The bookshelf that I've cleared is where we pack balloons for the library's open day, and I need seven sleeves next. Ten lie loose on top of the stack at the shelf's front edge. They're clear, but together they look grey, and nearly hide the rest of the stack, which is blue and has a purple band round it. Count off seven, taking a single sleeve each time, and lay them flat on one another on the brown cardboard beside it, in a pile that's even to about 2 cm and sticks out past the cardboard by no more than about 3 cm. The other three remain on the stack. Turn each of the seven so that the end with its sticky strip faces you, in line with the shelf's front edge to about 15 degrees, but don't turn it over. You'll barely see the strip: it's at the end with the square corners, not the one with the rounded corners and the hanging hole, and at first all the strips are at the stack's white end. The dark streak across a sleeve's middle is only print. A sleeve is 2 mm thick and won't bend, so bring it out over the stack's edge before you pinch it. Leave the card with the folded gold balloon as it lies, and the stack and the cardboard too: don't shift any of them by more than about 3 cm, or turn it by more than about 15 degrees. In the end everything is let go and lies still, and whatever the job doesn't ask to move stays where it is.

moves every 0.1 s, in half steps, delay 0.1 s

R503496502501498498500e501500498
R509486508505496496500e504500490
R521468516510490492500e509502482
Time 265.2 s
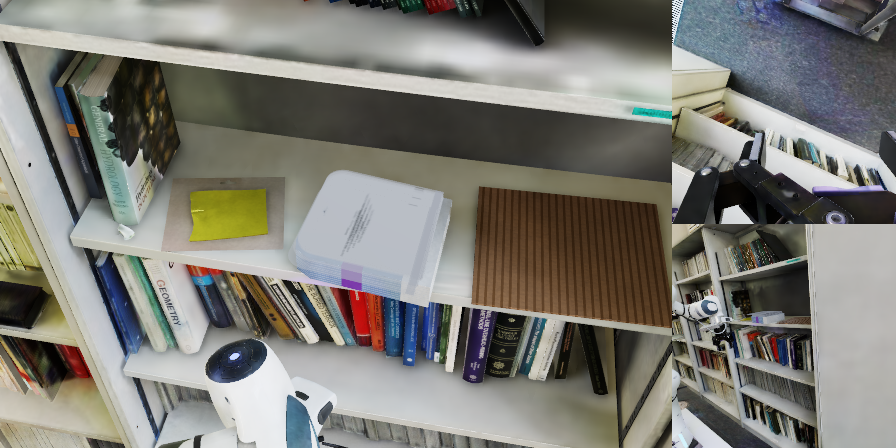C547 R487759356522597491404520481083e491668246

R537444528519482486500e518502469
R549418538526474481500e527504453
R558392544533468478500e536506440
R564370548537462476500e547510430
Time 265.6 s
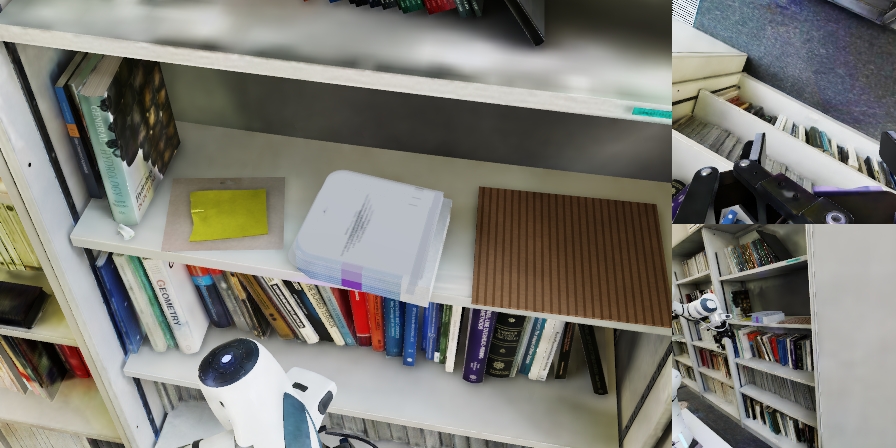C547 R492754361529596501407528476083e493668243

R569354548539456473500e558514423
R571342548540454471500e573518423
R573336546543450470500e586524424
R573334546543450470500e600530429
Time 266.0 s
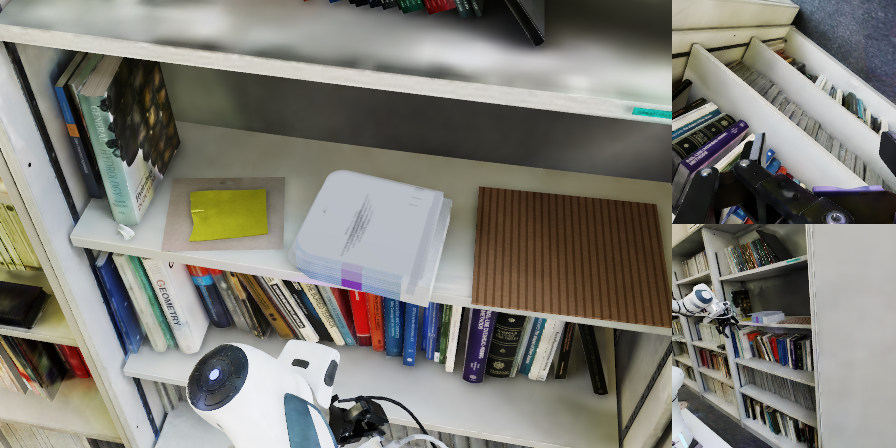C547 R502734369540588526419547466083e501669235

R574338544541448469500e612538436
R571346541539448468500e624544446
R569360541538448470500e633552459
R563380542535448470500e641560471
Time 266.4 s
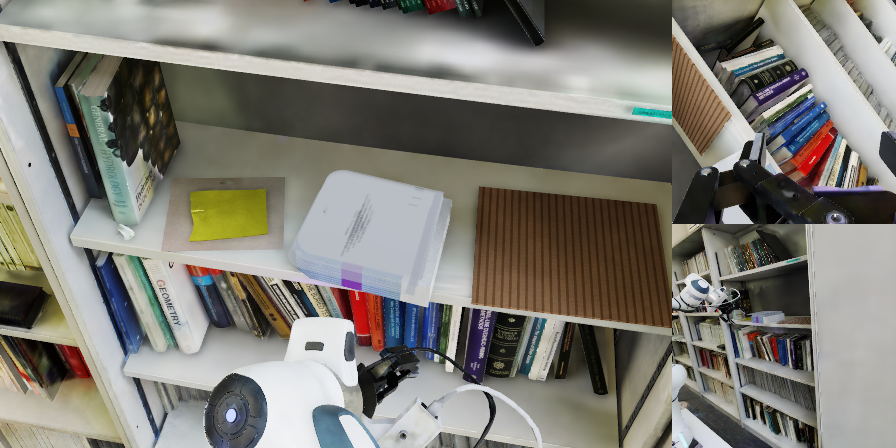C547 R514710377544572553437567461083e515674227

R558402544533448471500e646568486
R550426548529448473500e646574501
R539452551526450474500e644580516
R527476555523450475500e638584529
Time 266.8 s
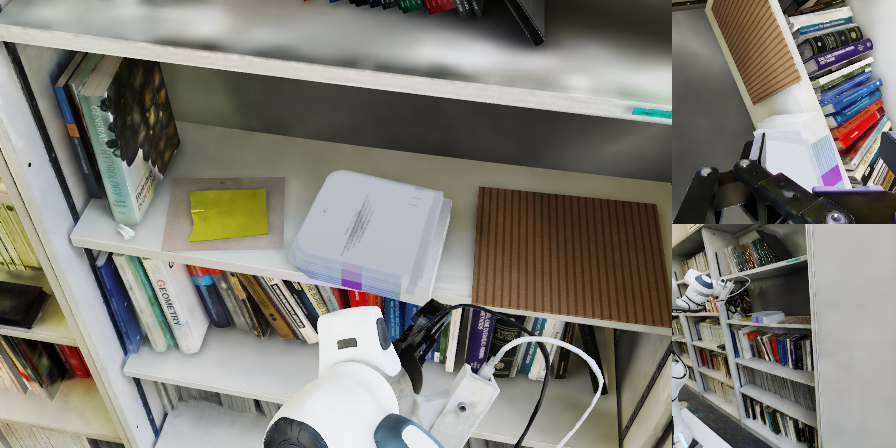C547 R524694384540555574458582462083e534682226

R511496557519452477500e631588540
R498514558517454477500e621588548
R488524556513458480500e608588554
R480532554512460481500e593584555
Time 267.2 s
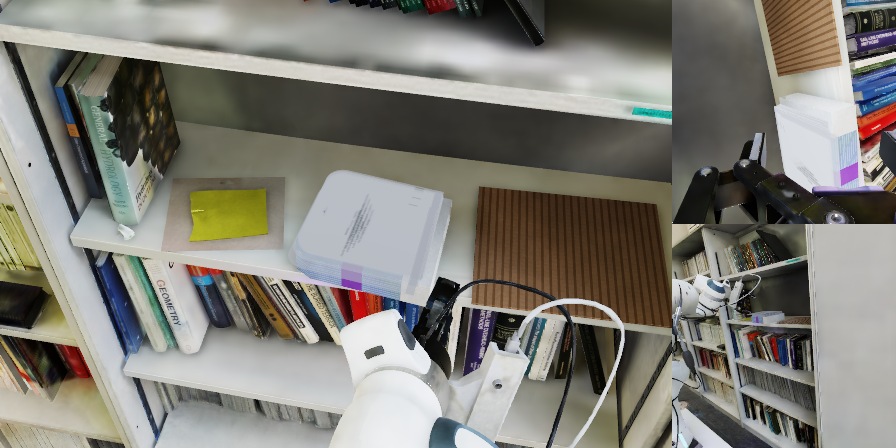C547 R528694393530542586477590464083e550691231

R474534548510464485500e580578553
R473532539509470487500e565570546
R476528530509474489500e550560537
R481518519507480493500e537546524
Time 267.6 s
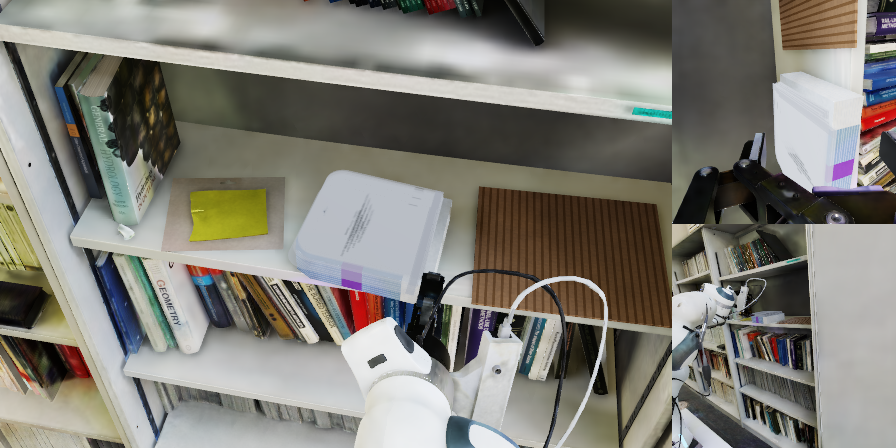C547 R525699401520537591489593465083e560700239

R489508510505486496500e525532513
R494500501502492497500
R498496499502494497500
R498496499502496497500
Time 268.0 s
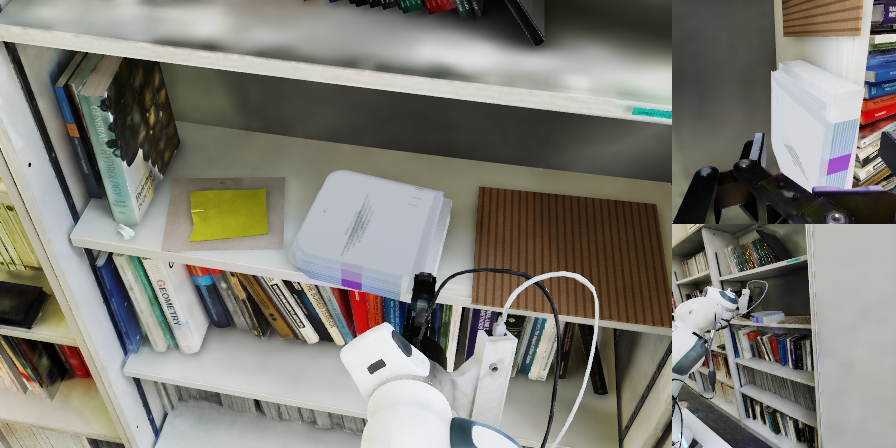C547 R523701403516535592492594466083e564704241

R498496499502496497500
hold
hold
hold
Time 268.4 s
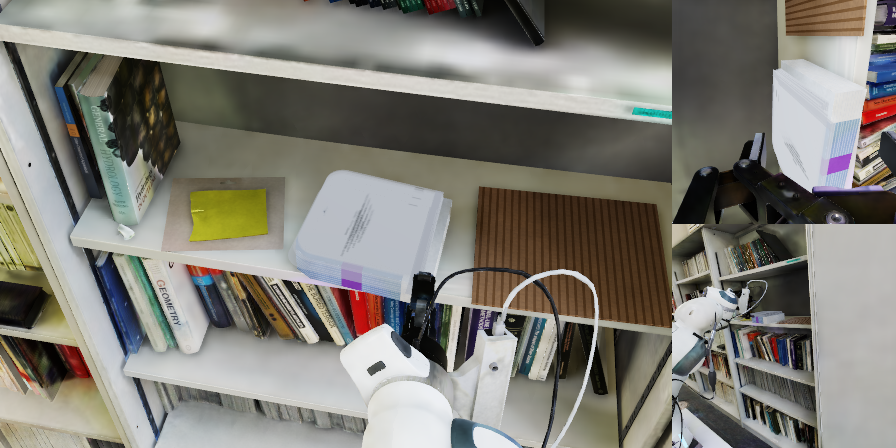C547 R523701403515534593494594466083e564704241

hold
hold
hold
hold
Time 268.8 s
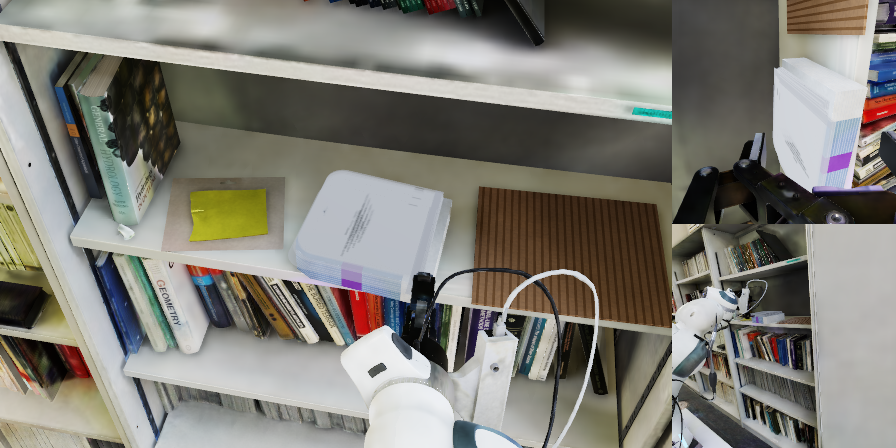C547 R523701402514534593494594466083e564705241

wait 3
R500522500510488499460
R500544500520476498460
R503556502528466501460
R506558502530462505468
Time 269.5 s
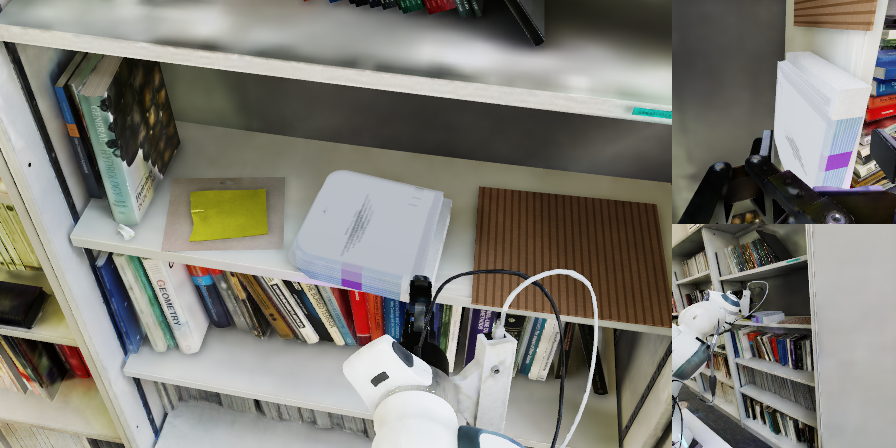C547 R523703404509528595500596471067e566708241

R503540502532460509477
R497522508534460510486
R493506515534458510494
R495494523536458511500
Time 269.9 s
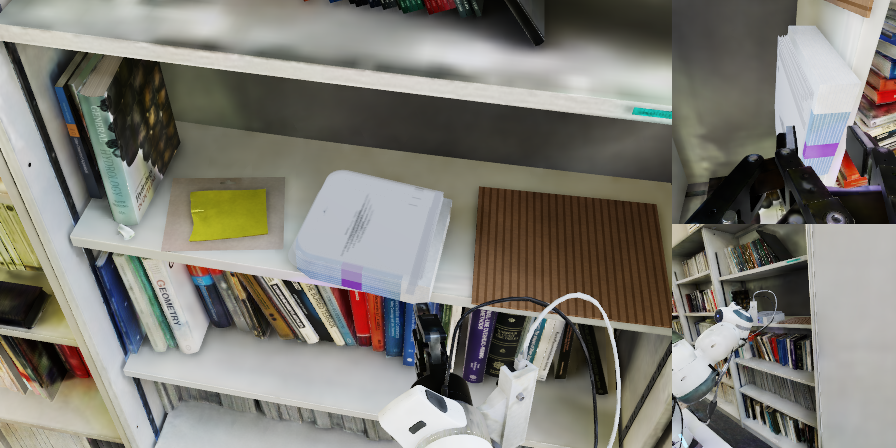C547 R523712404489514598503599487040e573723242

R497488534526472507500
R499484542517486506500e511534561
R498480537510494504500e502502546
R498478532505498503494
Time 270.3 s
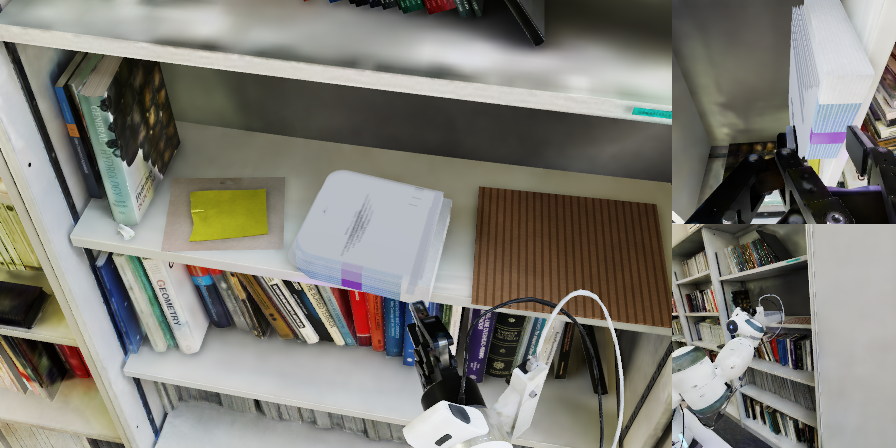C547 R521713408474501596501600499039e577735250

R503478528501502503494
R508482524500502504495
R508486521
R508486521498504503490
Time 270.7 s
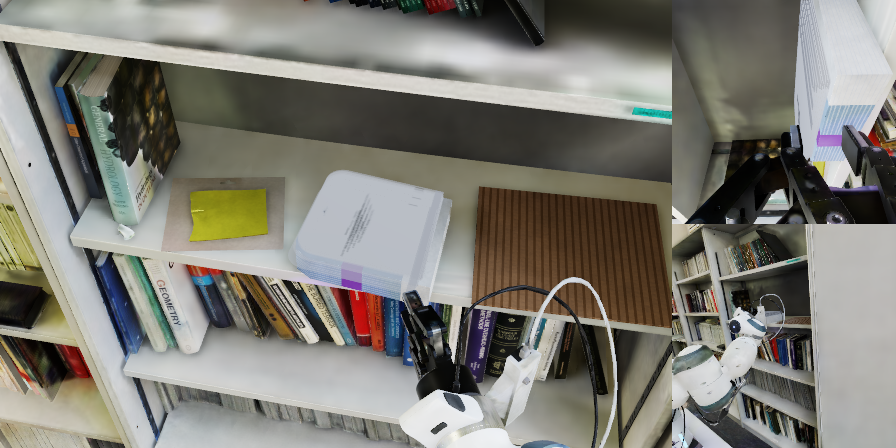C547 R520712411472499596501600501033e577736254

R507488523498504503490e492462516
R507490523498504503491e492460516
R509490520
R509490515
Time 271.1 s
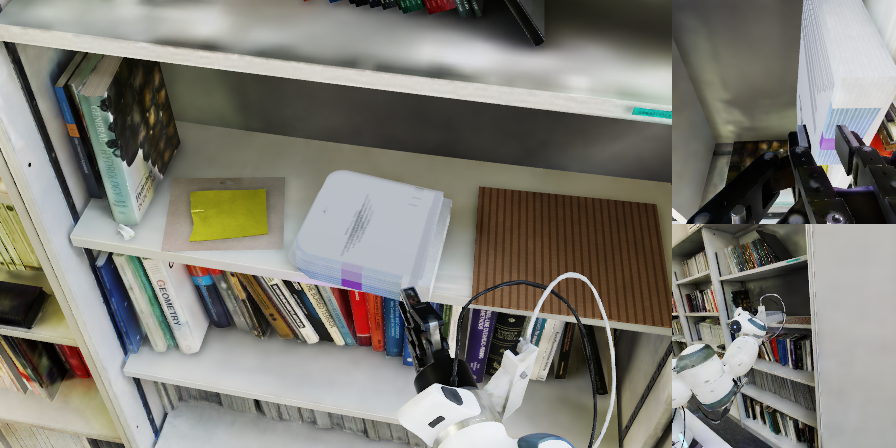C547 R519712413472499596500600502023e577736257

R511490509
R512490508
R510490506
R508492505
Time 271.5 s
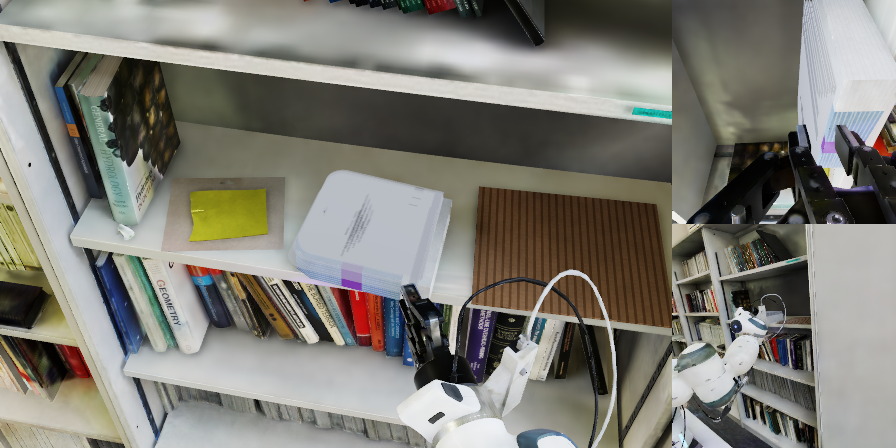C547 R520711415473498596500600501023e577735258

R505494503
hold
hold
hold
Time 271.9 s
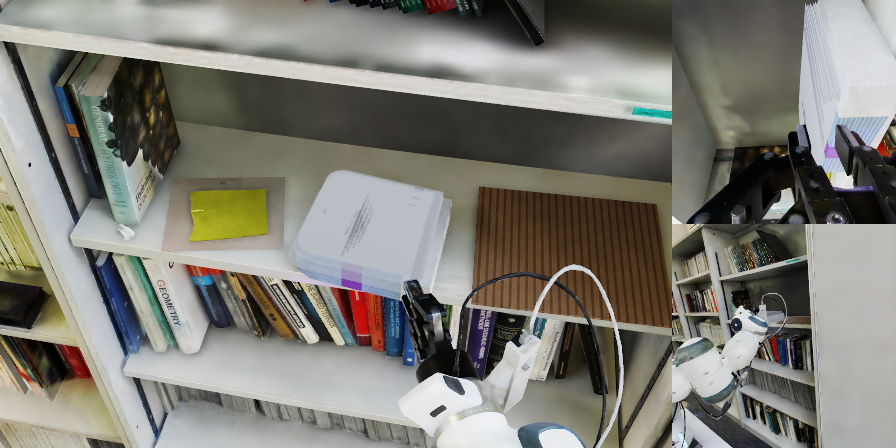C547 R520711416474500596500600500023e576731258

R502502497
R503502495
R500502496
R498502496
